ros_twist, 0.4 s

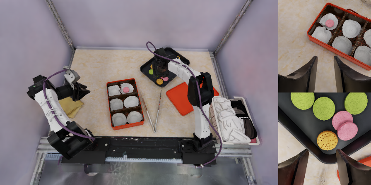R 453 -99 74, 43 4 -90, 10 -99 1, 50. L 236 313 253, 62 -69 -38, -75 -67 -1, 29. Camera -149 42 932, 48 0 -88, 2 -100 1

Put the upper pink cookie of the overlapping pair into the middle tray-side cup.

right_twist: {linear: {x: 0.026, y: -0.073, z: -0.070}, angular: {x: -0.01, y: 0.00, z: -0.10}}
right_gripper: {position: 0.050}
left_twist: {linear: {x: 0.000, y: 0.000, z: 0.000}, angular: {x: 0.00, y: 0.00, z: 0.00}}
left_gripper: {position: 0.030}
